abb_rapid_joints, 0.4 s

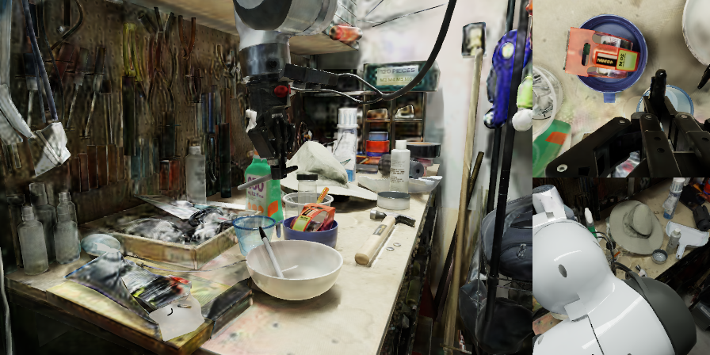R joints 9 17 -20 -103 4 114 -9, 590 -102 152, -12 0 -99, 6 100 -1, 11. Camera 306 488 266, 46 -87 -19, -89 -46 -2
MoveAbsJ [8.5,16.6,-19.7,-103.2,3.8,113.7,-9.4], vmax, fine, tool0;
g_MoveTo 11.4;

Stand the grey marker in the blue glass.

MoveAbsJ [8.1,22.3,-18.3,-93.8,4.3,105.2,-11.3], vmax, fine, tool0;
g_MoveTo 0.0;
